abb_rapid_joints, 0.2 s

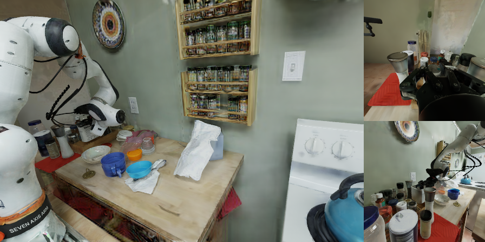R joints 9 26 18 -124 100 116 27, 450 458 173, -8 98 -19, 100 8 1, 42. Camera -80 -617 512, 78 53 -35, 53 -84 -9
MoveAbsJ [8.7,25.9,18.2,-124.5,99.8,116.1,27.0], vmax, fine, tool0;
g_MoveTo 41.9;

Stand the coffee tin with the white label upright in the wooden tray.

MoveAbsJ [8.9,28.4,17.9,-123.6,99.7,116.0,24.9], vmax, fine, tool0;
g_MoveTo 1.4;
